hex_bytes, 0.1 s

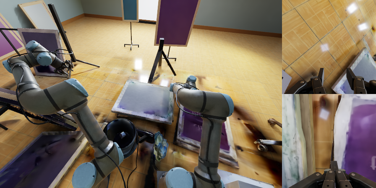R 452 955 818, 0 100 1, 97 0 -23, 0. L -606 629 861, 27 89 36, 74 -43 52, 50. Camera 1099, 1 72 70, 100 -2 0

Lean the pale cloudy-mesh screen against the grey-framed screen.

800800800800800800FED7ED8158207F17EF8056D2
